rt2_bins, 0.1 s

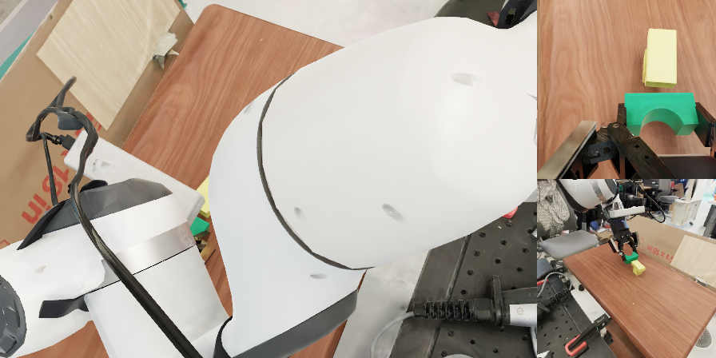R 606 73 46, -3 -63 -78, -100 7 -2, 61. Camera 356 350 863, 20 -41 -89, -90 -44 0

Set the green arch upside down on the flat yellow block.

0 128 127 133 143 126 128 194
